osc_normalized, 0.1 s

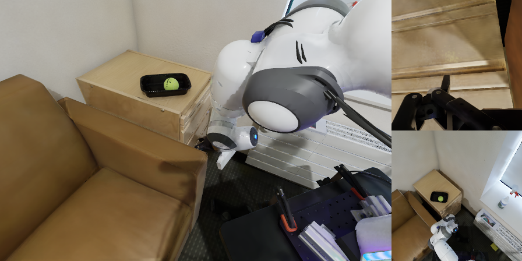R 607 204 -197, 60 40 -70, -55 84 1, 88. Camera 59 438 504, 65 -28 -71, -34 -94 6

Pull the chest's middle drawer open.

[0.018, 0.018, -0.014, 0.000, 0.000, 0.000, -1.00]
